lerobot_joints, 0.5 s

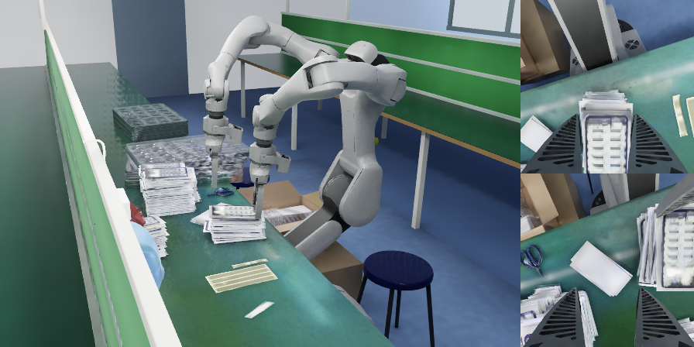R joints 40 -29 -141 -99 10 22 58, 490 -161 176, 4 -10 -99, 25 96 -8, 99. L joints -26 30 126 -118 12 -16 -52, 385 17 114, 7 -10 -99, 24 97 -8, 89. Camera 945 1632 867, -31 -89 -34, -94 33 0
{"right_j1.pos": 40.0, "right_j2.pos": -29.4, "right_j3.pos": -141.0, "right_j4.pos": -98.5, "right_j5.pos": 10.2, "right_j6.pos": 21.5, "right_j7.pos": 57.6, "right_grip.pos": 83, "left_j1.pos": -25.7, "left_j2.pos": 29.9, "left_j3.pos": 126.0, "left_j4.pos": -118.4, "left_j5.pos": 12.4, "left_j6.pos": -16.1, "left_j7.pos": -51.9, "left_grip.pos": 74}

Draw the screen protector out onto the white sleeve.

{"right_j1.pos": 40.3, "right_j2.pos": -29.5, "right_j3.pos": -141.1, "right_j4.pos": -98.6, "right_j5.pos": 10.1, "right_j6.pos": 21.8, "right_j7.pos": 57.5, "right_grip.pos": 84, "left_j1.pos": -25.8, "left_j2.pos": 30.2, "left_j3.pos": 125.9, "left_j4.pos": -118.5, "left_j5.pos": 12.9, "left_j6.pos": -16.1, "left_j7.pos": -51.8, "left_grip.pos": 75}
